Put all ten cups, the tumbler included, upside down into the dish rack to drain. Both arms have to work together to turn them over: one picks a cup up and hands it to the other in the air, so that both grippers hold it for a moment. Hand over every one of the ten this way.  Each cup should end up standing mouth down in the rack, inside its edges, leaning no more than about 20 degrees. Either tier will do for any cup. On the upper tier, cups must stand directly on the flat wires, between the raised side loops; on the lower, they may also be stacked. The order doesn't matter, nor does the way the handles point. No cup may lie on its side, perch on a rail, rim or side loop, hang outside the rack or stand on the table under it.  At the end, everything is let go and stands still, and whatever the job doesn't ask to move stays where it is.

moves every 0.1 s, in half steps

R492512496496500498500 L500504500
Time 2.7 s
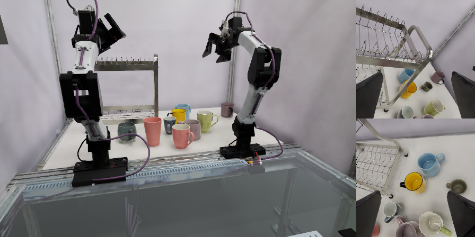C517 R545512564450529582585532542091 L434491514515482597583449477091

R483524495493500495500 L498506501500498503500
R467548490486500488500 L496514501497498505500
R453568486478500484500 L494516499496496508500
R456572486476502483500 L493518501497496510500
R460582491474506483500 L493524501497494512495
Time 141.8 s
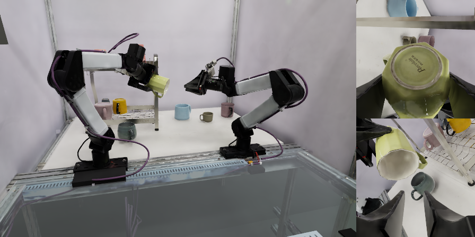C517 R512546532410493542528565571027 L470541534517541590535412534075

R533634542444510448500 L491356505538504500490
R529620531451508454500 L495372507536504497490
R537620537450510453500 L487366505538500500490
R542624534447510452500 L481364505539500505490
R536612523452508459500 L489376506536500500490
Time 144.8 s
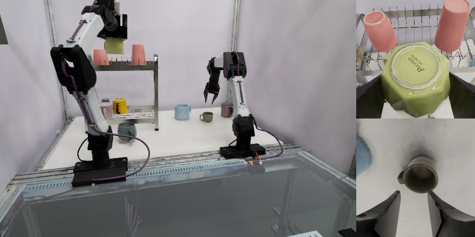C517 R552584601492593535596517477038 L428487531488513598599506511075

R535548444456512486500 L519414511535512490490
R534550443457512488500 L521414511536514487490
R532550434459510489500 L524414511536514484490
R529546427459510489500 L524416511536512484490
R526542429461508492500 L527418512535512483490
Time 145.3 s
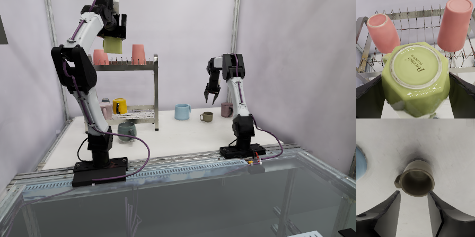C517 R553585602496594533596513475038 L427486531488512599599509511075

R524540430461508492500 L528420513535512483490
R523542431462508494500 L528420513536512482490
R521540436465508494500 L525424513535512483490
R517528444471506495500 L519426511533508484490
R512518450476502496500 L513430510532506485490
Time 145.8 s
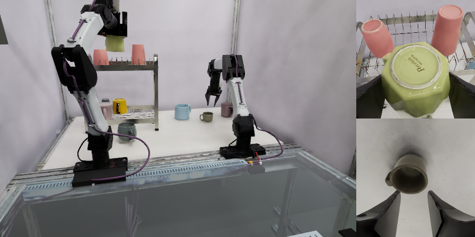C517 R556589598498597524595509470038 L429484531493509599600505507075

R508512458482500496500 L509438508527502489490
R504510469486500498500 L502448506524500491490
R502506480492500499500 L501458504519500495490
R499500493 L498468504514498499490
L498480501510498500490
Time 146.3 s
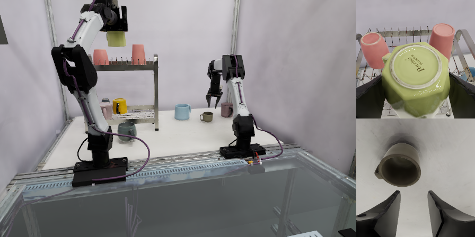C517 R557590593500599516595506469038 L430477532494499600600500506075

L498490501
hold
L497504500
L497508500
L499510498
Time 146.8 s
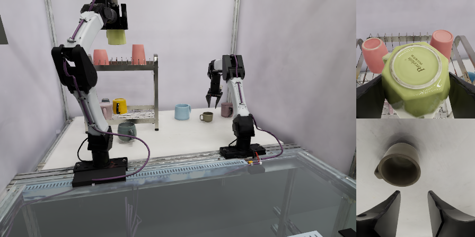C517 R557590593500599516595505469038 L430475533493496600600499507075

L500510500
R500498503 L500508500
L500508500
R500498503 L500508500
R498496504 L500508500
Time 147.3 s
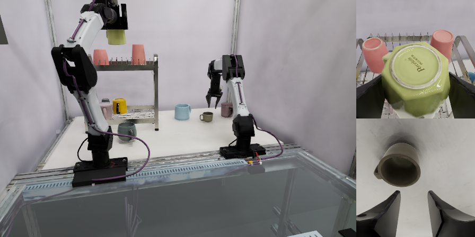C517 R557590593500599516595505469038 L430475533493496600600499507075

R498496504 L500508500
R500496503 L500508500
R500496503 L500508500
R501504502 L501502514501502502490
R502512503 L501492527506504501490
R504530505 L494490558508504501490
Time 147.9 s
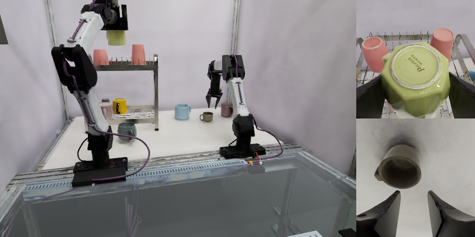C517 R556592594500599517595506469038 L430476533494497600600500506075

R507544505 L491486583510506500490
R507552505 L485486604513504500490
R506554508 L484484606513504500490
R503536510 L493472569516506500490
R501530512 L493460559517504499490
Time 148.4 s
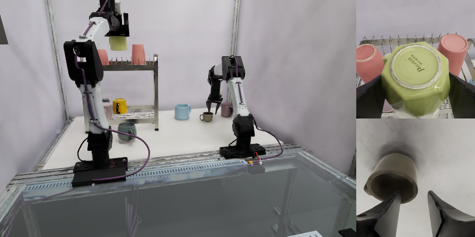C517 R557600593500599516595505469038 L427483552493501600600500507075

R500530510 L489448557522504498490
R501530504 L489440544524502499490
R501526502 L484452561522502498490
R501520504 L485466568517502499490
R502518503 L488460555517502499490
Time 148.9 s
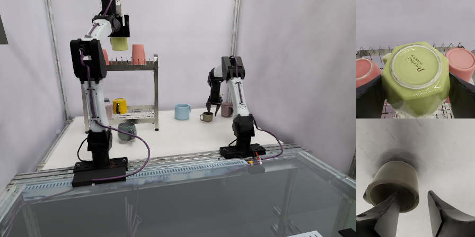C517 R557603594499598518595506469038 L425483563493499600600500507075

R503516500497498500489 L484466564517502499490
R503516498497498500489 L484470564516502500490
R503514498497498500491 L485458550517502499490
R503514498 L485476545514502499490
R502514496 L486496537512502499490
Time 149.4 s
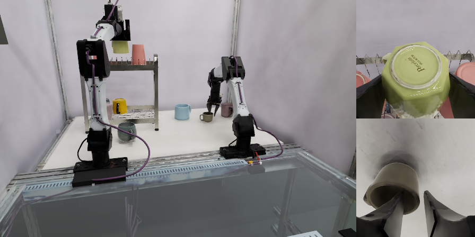C517 R557603595499598519595506469028 L423487575493500600600500507075

R502512496 L489512524509502498490
R502510496 L490532520506500498490
R502506499497498500472 L494550518498502497490
R500500500500498500472 L493542508496502498490
R500498500500498500482 L494512499503500498490
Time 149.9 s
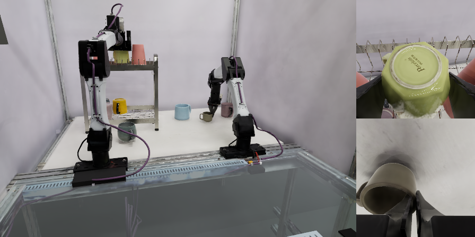C517 R557605594499599517595506469005 L422501580493509599600501507075

R500498500500498500495 L493496498506500498490
R500498500500498500495 L493488495509500498490
R500498500500498500495 L495484494508500497490
L495482494506500498490
L497482492505500496490
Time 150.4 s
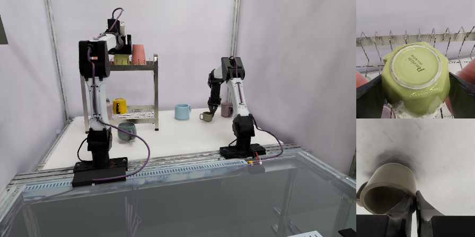C517 R557605594499599517595506470005 L422506581493512599600501506075

L497486492
L497488492503500498490
L497494492500500497490
L499496493498500497490
L499496493
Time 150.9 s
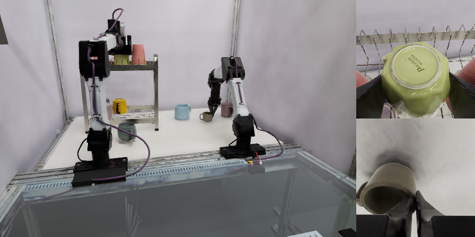C517 R557605594499599517595506470005 L422507581493514599600501506075

L499494493
L496488495
L496486495
L496486495
L496486495
L498486494
L499486496
L499486496
L499486496
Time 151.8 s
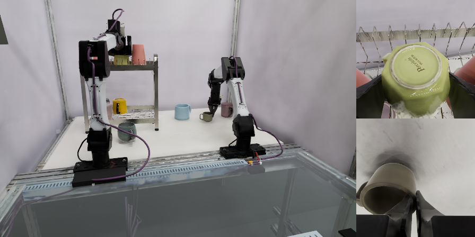C517 R557605594499599517595506470005 L422508581493515599600500507075

L499486496
L498486497
L499488498
L499488498
R498498504 L499490498
R500498503 L499490498
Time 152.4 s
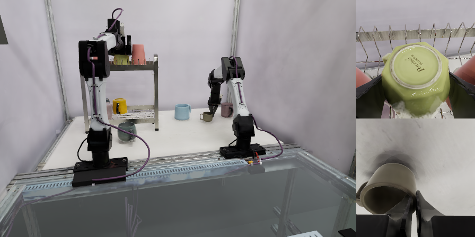C517 R557605594499599516595506470005 L422507580494515599600500506075

L500490500
L500492500
L500492500
L500494500
L500494500
L500494500
L500494500
L500494500
L500494500
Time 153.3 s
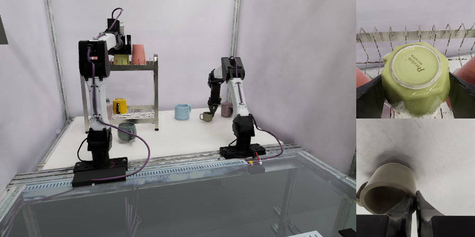C517 R557605594499599517595506470005 L422507580494514599600500506075

L500496500
hold
hold
hold
hold
hold
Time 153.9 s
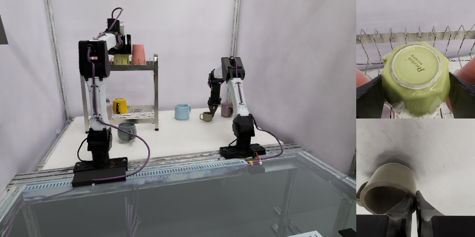C517 R557605594499599517595506470005 L422506580494514599600500506075

R500486503502500503495 L500510500496500501515
R498474501505498503495 L500520500493500501515
R494446499510494510495 L500526497490500500515
R492416499517488515495 L500546497483500501500
R475398487524482524495 L500562487476500499500
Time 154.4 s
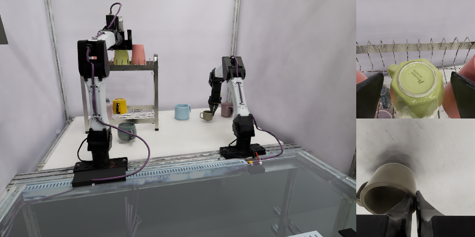C517 R558601594496598520595509472005 L422499579494506600600499506089

R462392474529478528495 L501570479472500499500
R449412461529476531495 L504564456470500498500
R441436460527476532495 L507562434469500496500
R443458469525478529495 L507574431465500497500
R437466471525476529495 L514592430459502489500
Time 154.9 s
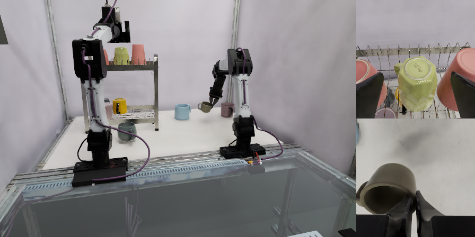C517 R553588587480592532595527483005 L422488566494498600600499506089

R431460473528476529495 L521608436454504483500
R429456474529476528495 L523628451447504481500
R425448472532474531495 L531640453442506472500
R440456486527480525495 L527642479445506475500
R455468495520484520495 L524646499446506479500
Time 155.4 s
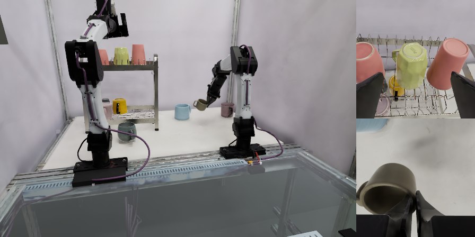C517 R545584582465585540592540496005 L424484552495499600599488505089

R467478503514488512495 L519644518447506488500
R474488503510490510495 L514644527448504492500
R476490499508492507495 L512642529451504495500
R460480481515484516495 L525636503448506482500
R457474478515484516495 L528628493451506480500
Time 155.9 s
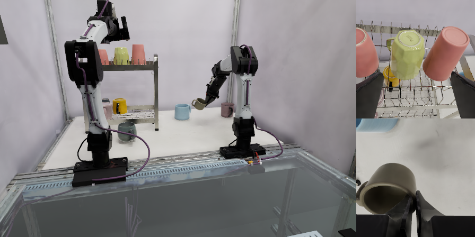C517 R542583581460581542590544500005 L426491552497509600598483504089

R446460466524480524495 L538602460455508469500
R438446470529478528495 L539574434463508463500
R449458477524482524495 L533556436468506469500
R443454473527480527495 L538550425470506465500
R438452473529480531495 L542554424469508461500
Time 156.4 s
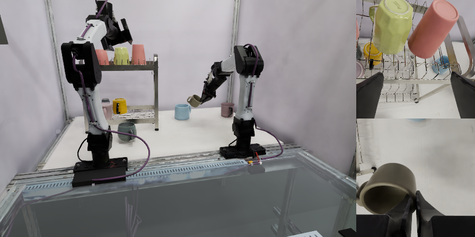C517 R534577574446570547583553517005 L432496543504518598594465502089

R431452460533478535495 L549566421465508456500
R421442455534474540495 L554574417463510453500
R419432462536474543495 L558576422463510450491
R420430463536476543495 L557580427465510449491
R421430461536476543495 L559586436464508447476
